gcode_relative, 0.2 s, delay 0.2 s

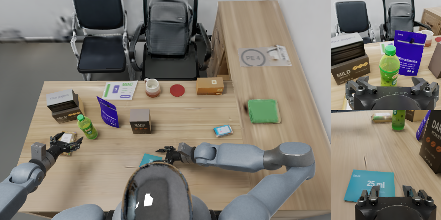R 359 41 24, 19 76 -62, 97 -23 0, 51. L 412 417 187, 79 -21 -57, -26 -97 0, 95. Camera -41 -21 1197, 50 1 -87, 0 -100 -1

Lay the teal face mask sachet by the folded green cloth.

T1 G91 G1 X1.0 Y2.2 Z-2.3 A0.0 B0.0 C0.0 S49.9
